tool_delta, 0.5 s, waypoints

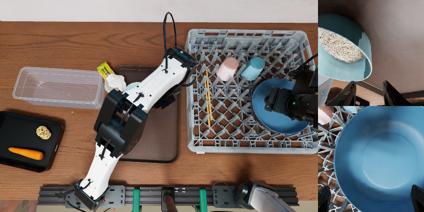R 369 575 212, 12 91 40, 95 0 -30, 80. L -30 701 260, -44 89 -9, 56 19 -80, 27. Camera 792, 0 94 33, 100 0 0

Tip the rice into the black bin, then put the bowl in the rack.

L495493535504502499501
